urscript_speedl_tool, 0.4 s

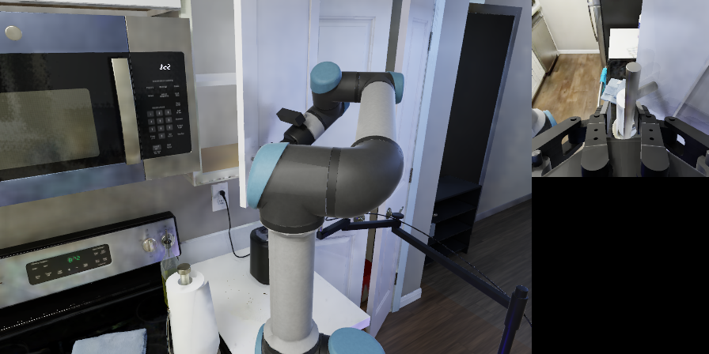R -3 310 896, -71 58 -41, -50 0 87, 27. Camera 889, 0 34 94, 100 0 0

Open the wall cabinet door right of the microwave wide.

speedl(in_tool([-0.085, -0.160, -0.116, 0.42, -0.01, -0.30]), a=5)
rq_move(174)
